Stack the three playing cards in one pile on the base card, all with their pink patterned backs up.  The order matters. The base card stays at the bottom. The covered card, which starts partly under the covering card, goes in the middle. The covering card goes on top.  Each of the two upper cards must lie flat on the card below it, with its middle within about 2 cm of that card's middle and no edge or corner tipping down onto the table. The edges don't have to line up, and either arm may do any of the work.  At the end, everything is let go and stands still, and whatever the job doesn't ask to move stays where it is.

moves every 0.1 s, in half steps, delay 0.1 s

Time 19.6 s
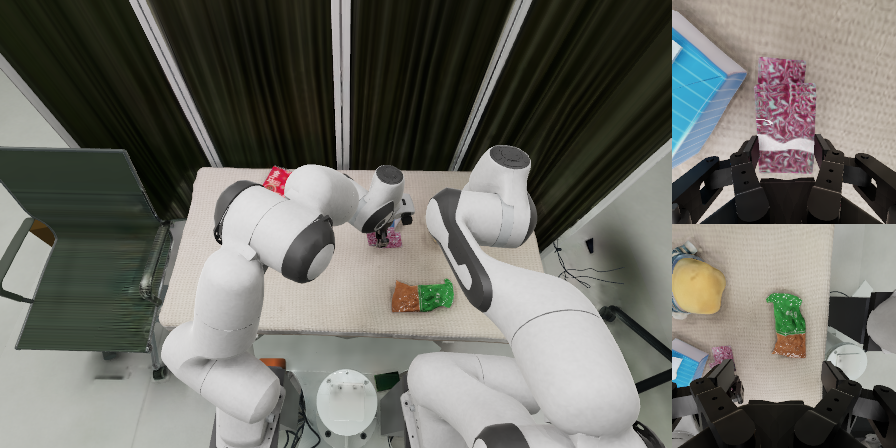C560 R576715358498600498493498400085e568627242 L538776397501600501517501401053e476641329

L531560519498486503490
L515556521498490503490
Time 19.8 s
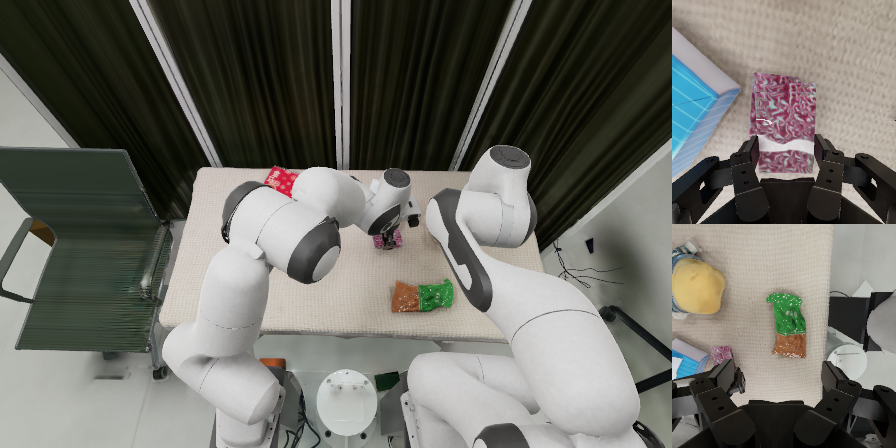C560 R576715358498600498493498400085e568627242 L542779396501600500519500402053e479643330

L508548521501492503490
L507536519501494503490
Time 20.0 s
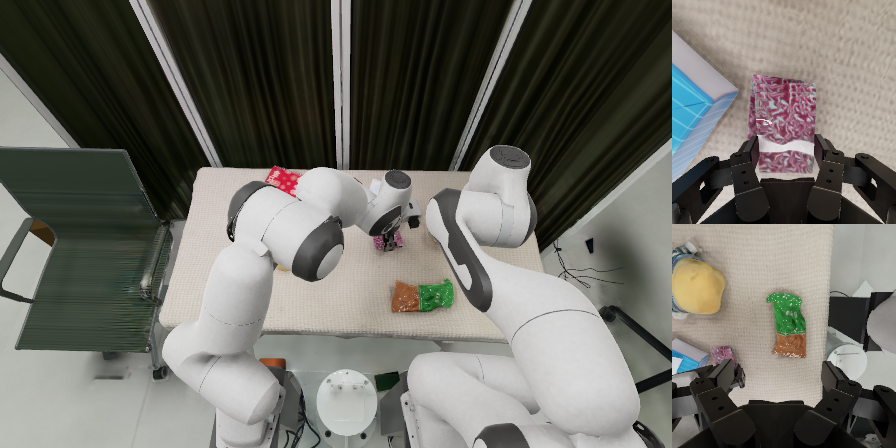C560 R576715358498600498493498400085e568627242 L543782397501600499521499402053e480645331

L509528515502494501490
L512522515
